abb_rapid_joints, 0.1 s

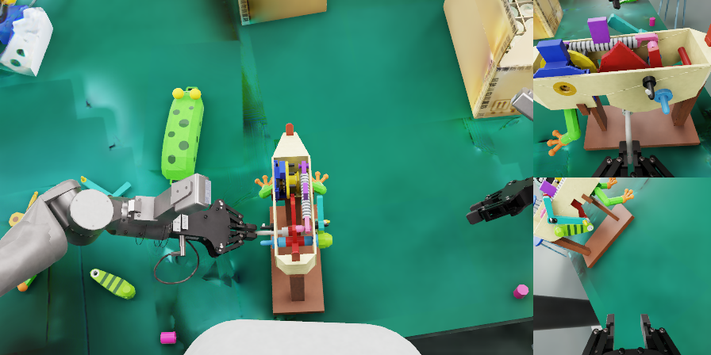R joints 93 60 -129 -61 79 20 78, 410 -297 121, -10 80 -60, 64 -41 -65, 31. L joints -75 52 111 -88 -54 -14 -38, 410 59 93, 3 -87 -49, -100 1 -8, 6. Camera 7 -6 1010, 48 3 -88, -4 -100 -6
T_ROB_R: MoveAbsJ [93.1,59.5,-129.2,-61.5,78.6,20.2,77.5], vmax, fine, tool0;
T_ROB_R: g_MoveTo 31.1;
T_ROB_L: MoveAbsJ [-75.3,51.9,110.8,-87.8,-53.7,-14.3,-37.7], vmax, fine, tool0;
T_ROB_L: g_MoveTo 6.2;

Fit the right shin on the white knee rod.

T_ROB_R: MoveAbsJ [96.3,59.9,-132.0,-57.7,71.8,21.6,77.5], vmax, fine, tool0;
T_ROB_R: g_MoveTo 34.2;
T_ROB_L: g_MoveTo 0.0;
